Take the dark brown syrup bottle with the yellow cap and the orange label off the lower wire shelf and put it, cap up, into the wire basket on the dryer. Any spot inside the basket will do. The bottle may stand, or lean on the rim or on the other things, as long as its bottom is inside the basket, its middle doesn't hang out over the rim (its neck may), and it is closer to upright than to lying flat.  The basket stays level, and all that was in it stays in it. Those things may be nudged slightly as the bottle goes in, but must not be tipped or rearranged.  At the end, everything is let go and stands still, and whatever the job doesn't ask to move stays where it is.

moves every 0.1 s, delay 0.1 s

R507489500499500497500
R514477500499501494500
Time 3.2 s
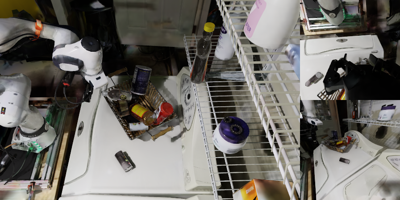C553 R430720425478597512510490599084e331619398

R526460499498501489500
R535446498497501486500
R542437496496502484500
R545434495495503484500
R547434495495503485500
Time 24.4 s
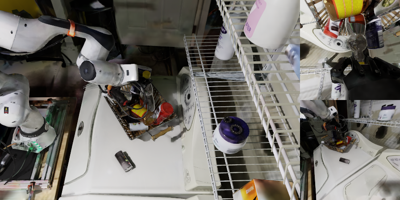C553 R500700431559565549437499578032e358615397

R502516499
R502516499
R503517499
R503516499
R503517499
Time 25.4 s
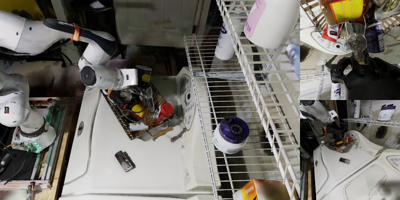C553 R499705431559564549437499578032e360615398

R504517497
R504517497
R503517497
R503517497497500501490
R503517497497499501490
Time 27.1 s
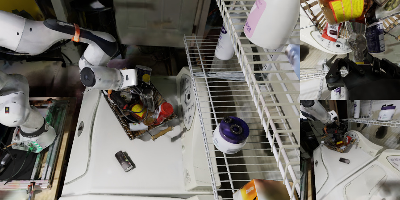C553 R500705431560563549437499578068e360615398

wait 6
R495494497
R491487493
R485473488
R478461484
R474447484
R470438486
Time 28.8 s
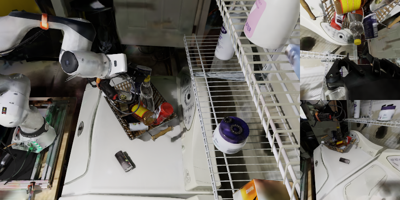C553 R493678424562560550437501578068e340617395

R492507501499500504500
R493507501499500504500
R493506501499500504500
R494504500
R496501500
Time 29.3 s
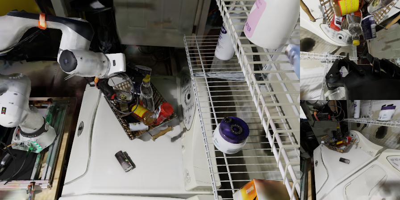C553 R491679424560563549437499578068e339617395

R497499500
R498498500
R499498500
hold
hold
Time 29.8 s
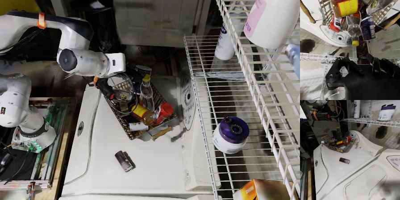C553 R491679424560563549437499578068e338617396

hold
hold
hold
hold
hold
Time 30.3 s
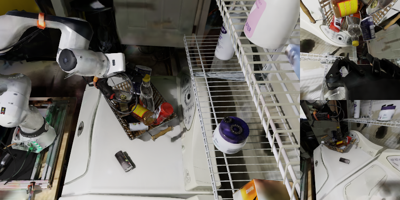C553 R491679424560563549437499578068e338617396

hold
hold
hold
hold
hold
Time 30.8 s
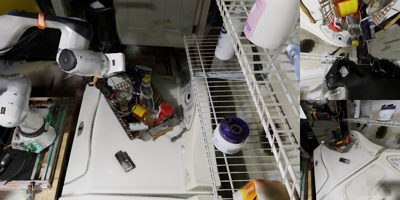C553 R491679424560563549437499578068e338617396

hold
hold
hold
hold
hold
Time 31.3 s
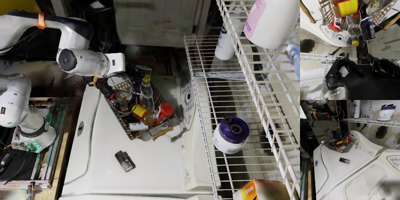C553 R491679424560563549437499578068e338617396

done
